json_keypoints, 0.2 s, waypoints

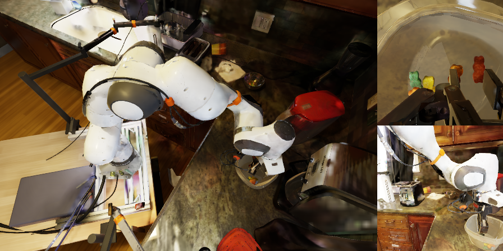R 573 -190 241, 1 0 -100, 74 68 1, 31. Camera 229 -403 1067, 11 51 -85, 98 -21 0
{"arm": {"points": [571.2, -190.2, 361.4, 553.8, -206.9, 241.1, 591.2, -172.5, 241.7]}}

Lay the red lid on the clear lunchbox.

{"arm": {"points": [569.9, -190.1, 422.3, 550.8, -206.9, 302.3, 588.0, -172.7, 302.3]}}
